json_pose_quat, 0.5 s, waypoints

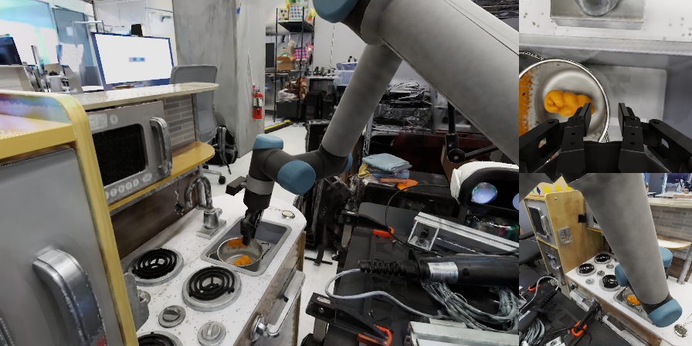R 634 -181 4, 16 10 -98, 10 -99 -8, 32. Camera 291 439 482, 42 -83 -37, -89 -45 0
{"arm": {"position": [0.634, -0.181, 0.004], "rotation": [0.045, -0.994, -0.046, -0.084], "gripper": 0.032}}

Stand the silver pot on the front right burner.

{"arm": {"position": [0.633, -0.183, -0.011], "rotation": [0.043, -0.995, -0.029, -0.087]}}
